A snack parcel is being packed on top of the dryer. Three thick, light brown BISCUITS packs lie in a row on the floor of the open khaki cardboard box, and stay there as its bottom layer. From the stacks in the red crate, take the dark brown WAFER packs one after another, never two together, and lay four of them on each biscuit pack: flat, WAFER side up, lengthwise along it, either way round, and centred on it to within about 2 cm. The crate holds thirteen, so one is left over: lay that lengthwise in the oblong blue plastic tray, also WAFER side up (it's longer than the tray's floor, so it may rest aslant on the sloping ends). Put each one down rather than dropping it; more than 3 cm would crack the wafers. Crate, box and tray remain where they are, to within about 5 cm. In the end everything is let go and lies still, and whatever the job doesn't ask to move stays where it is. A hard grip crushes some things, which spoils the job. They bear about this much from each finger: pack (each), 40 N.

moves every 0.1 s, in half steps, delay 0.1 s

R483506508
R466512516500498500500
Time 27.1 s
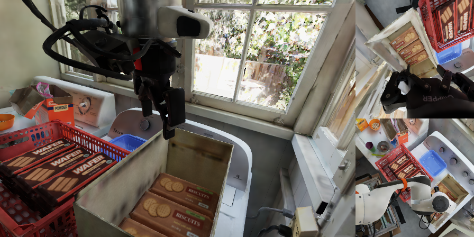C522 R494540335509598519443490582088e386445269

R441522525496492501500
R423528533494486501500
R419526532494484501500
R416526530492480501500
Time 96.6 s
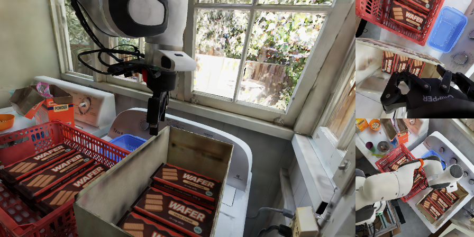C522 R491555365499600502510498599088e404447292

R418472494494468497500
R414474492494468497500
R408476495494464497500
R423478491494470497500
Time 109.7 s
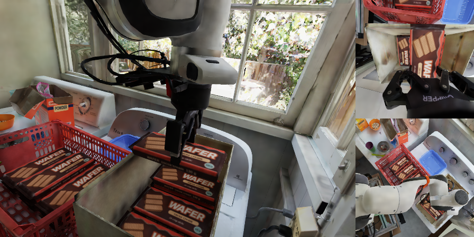C522 R509556335501600499542501591075e407447287

R505498505
R505496505
R503494504
R503494504
R501496504
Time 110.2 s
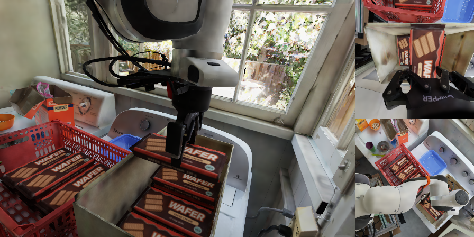C522 R510556335500600499542501591075e408447288

R500498504
R497500506
R497500506
R497500506
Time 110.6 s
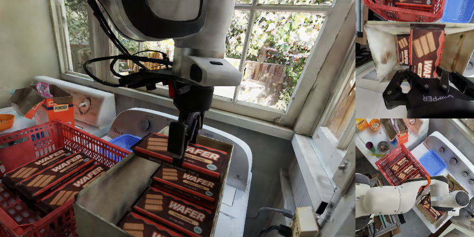C522 R510556335500600500541500591075e408447288

R498500504
hold
hold
hold
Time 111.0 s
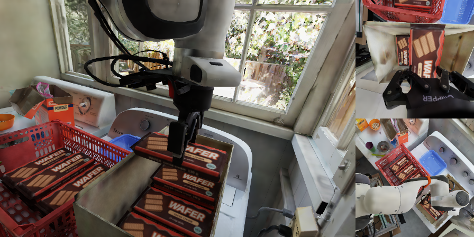C522 R510556335500600500540500592075e408448288

hold
R500512498
R502526500
R504556500
R508580503
R510574503
R506584501
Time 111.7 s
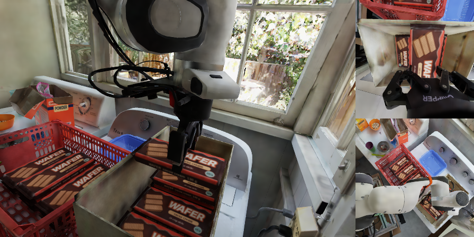C522 R510562336498600500540501591075e411449290

R504588500
R502580500
R500586500
R500590500
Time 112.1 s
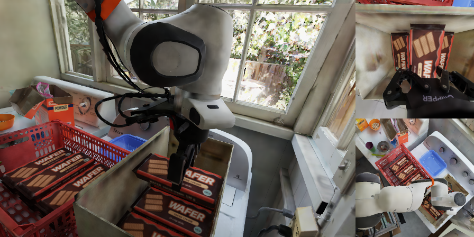C522 R511574336498600499541501591075e417451293

R498584500
R496584498
R494582497
R492570497
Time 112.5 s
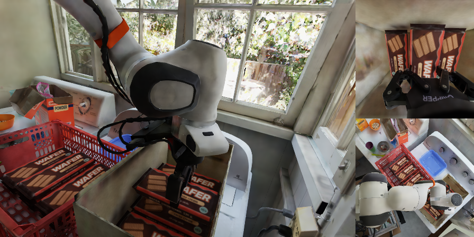C522 R511587336498600499541501591075e422455297

R492560497
R492540497
R492526497
R492514497
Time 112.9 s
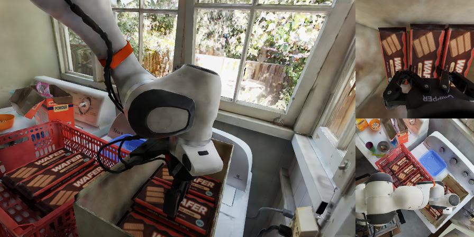C522 R511596335498600499541502591075e426457299

R492506499
R492506499
R492506497
R492506497
R492506497
R492506497500500496514
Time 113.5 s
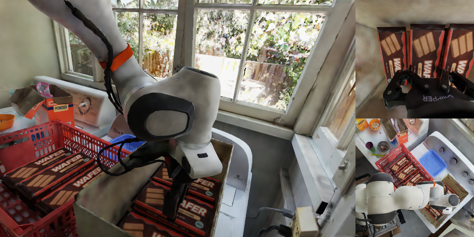C522 R511597335498600500541501591075e427458300

R492504497500500496513
R492482497500500498513
R492456499500500500507
R494406501500496500500
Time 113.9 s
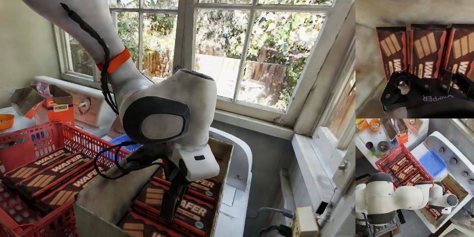C522 R510598335500600500541500591088e426457299

R490364501498490500500
R471334505498476502500
R457320507496462501500
R432328516496452501500
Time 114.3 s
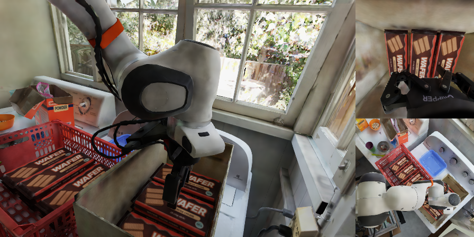C522 R510583337500600502535498594088e418452295

R411342521496448501500
R401380522494452501500
R399410518494458499500
R402434514494462499500
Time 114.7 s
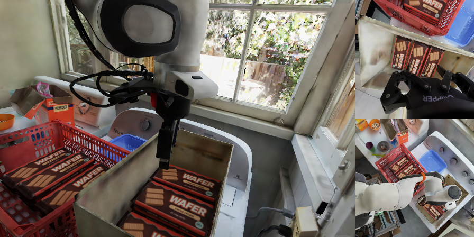C522 R499561342500600502511498599088e404447287

R425454503494470499500
R425462503494472501500
R423466507494470501500
R412466513494468499500
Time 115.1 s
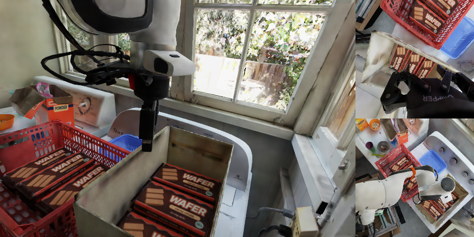C522 R488555346500600502495498600088e395445282

R426468509494474499500
R422470511494474499500
R418474510494472499500
R412476513496468500500
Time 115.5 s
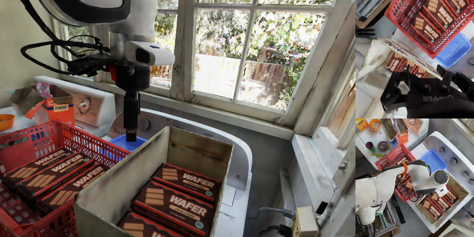C522 R476553351499600502481498598088e389444279

R424478509496474500500
R422482511496474500500
R418484512496472500500
R409488519496470500500
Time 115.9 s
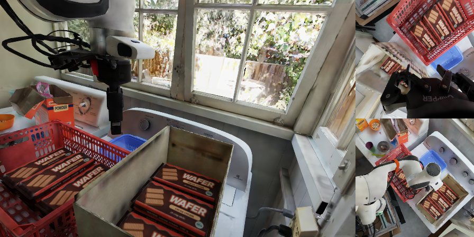C522 R465552354500600501467499594088e384444275

R424488515498476500500
R421492517498474500500
R419496516500472502500
R413500522500470502500
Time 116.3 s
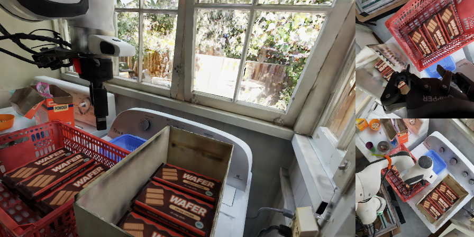C522 R454552358501600500454500589088e381445272

R427498519500476502500
R427506521500476500500
R427514523502474500500
R420522528502470500500
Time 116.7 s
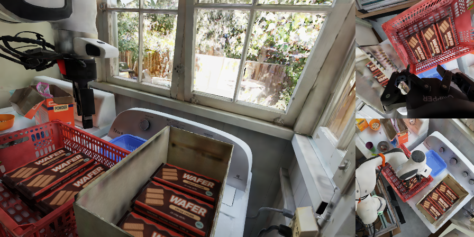C522 R442555362500600499442501581088e379445270

R435518524502474500500
R439526523502474500500
R443536523502472500500
R438548527502470500500
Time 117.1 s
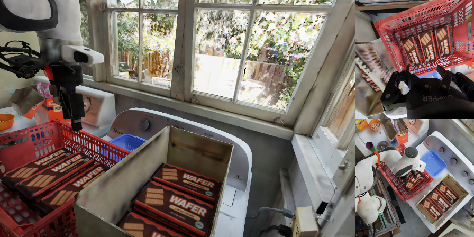C522 R432560365500600499431501572088e379445270

R449540524502476500500
R455552525502476502500
R459560523502474502500
R459572525500470502500
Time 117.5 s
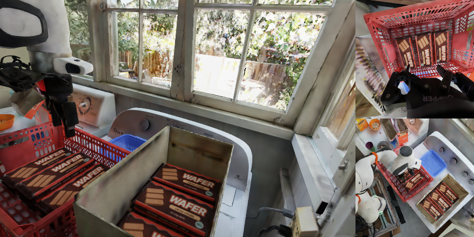C522 R424568367501600500422501562088e380445273

R467562522500476502500
R471568521500482502500
R479572520500486502500
R482580518500488502500
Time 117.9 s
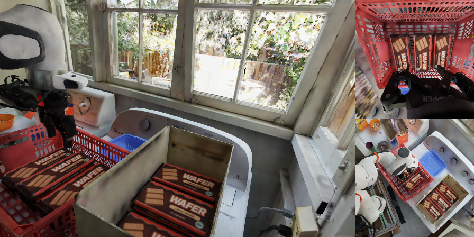C522 R419579369500600500415500553088e384444279

R486568516500490500500
R490564515498494500500
R494556513
R498548514
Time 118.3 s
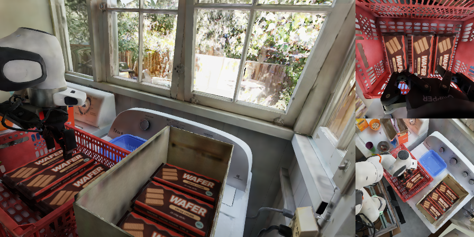C522 R417590369499600500413499549088e389445288

R501542512
R503534512
R503522512
R505516511
